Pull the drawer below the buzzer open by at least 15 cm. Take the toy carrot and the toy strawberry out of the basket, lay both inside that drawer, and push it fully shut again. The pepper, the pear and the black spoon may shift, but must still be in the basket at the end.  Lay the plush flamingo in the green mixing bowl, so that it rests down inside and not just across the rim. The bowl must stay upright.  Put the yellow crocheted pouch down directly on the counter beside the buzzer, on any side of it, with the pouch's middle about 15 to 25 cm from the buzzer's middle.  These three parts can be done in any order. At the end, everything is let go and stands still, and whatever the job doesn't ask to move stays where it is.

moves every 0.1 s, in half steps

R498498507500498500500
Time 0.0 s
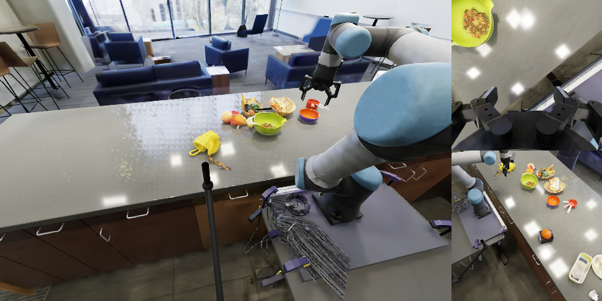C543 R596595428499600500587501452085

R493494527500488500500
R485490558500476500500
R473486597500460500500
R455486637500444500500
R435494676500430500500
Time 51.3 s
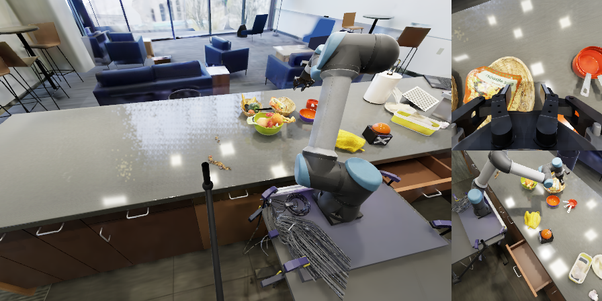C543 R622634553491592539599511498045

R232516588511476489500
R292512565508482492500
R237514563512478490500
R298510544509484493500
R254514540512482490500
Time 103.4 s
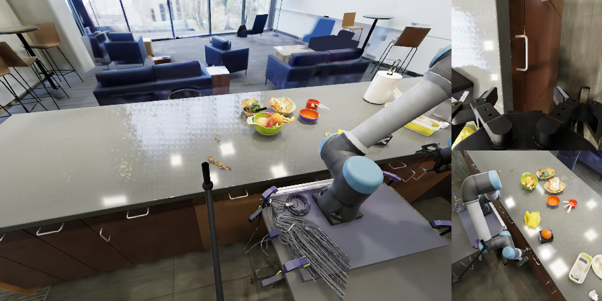C543 R757672414489588546519547414085

done
